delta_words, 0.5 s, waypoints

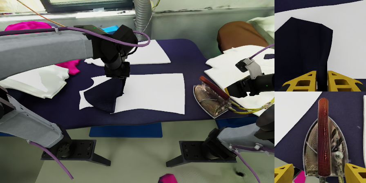R 398 383 300, -28 82 50, 89 2 45, 58. L -79 379 372, 4 90 44, 99 1 -12, 9. Camera 553, -1 81 59, 100 1 0

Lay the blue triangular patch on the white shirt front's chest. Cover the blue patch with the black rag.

R left 4 down 63 away 15 tipnear 7 tipright 4 open 1 L right 78 down 101 away 5 tipnear 5 cw 4 tipleft 1 close 9
